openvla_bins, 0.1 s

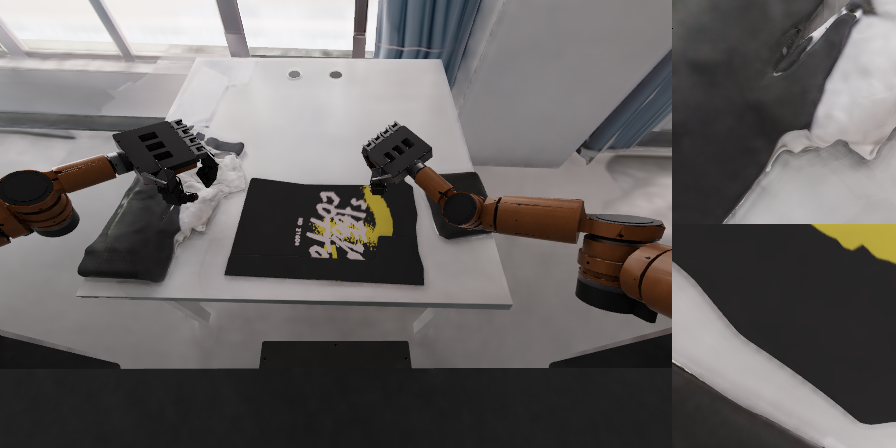R 132 -148 896, 5 46 89, -7 89 -46, 46, tips -96 -75 148, -100 -121 152, -78 -140 149, -37 -90 42, -18 -109 36. L -359 -96 760, -7 59 80, 18 -78 59, 46, tips -95 75 148, -99 121 153, -77 140 149, -37 91 42, -18 109 36. Base. Head 0 58. Camera 794, 0 -53 -85

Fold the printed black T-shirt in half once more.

128 128 128 128 128 128 77 128 128 128 128 128 128 128 128 128 128 128 128 128 128 128 128 128 128 128 128 128 77 128 128 128 128 128 128 128 128 128 128 128 128 128 128 128 132 127 128 128 128
